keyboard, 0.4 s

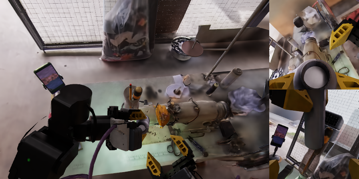R 103 465 86, -62 -26 74, 76 -42 49, 76. L 40 392 126, 94 30 15, 0 45 -89, 34. Camera 852, 5 86 52, 100 -5 0

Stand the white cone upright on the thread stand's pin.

L> x12
